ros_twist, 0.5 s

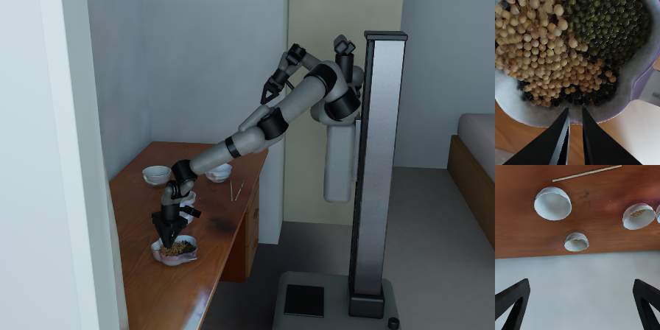R 272 -240 370, 55 7 -83, -1 100 8, 89. L 501 390 61, 9 10 -99, -80 61 -1, 10. Camera 70 1790 845, 12 -93 -34, -99 -13 0

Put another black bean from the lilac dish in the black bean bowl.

right_twist: {linear: {x: 0.000, y: 0.000, z: 0.000}, angular: {x: 0.00, y: 0.00, z: 0.00}}
right_gripper: {position: 0.089}
left_twist: {linear: {x: 0.000, y: 0.003, z: -0.007}, angular: {x: 0.01, y: 0.00, z: 0.00}}
left_gripper: {position: 0.012}
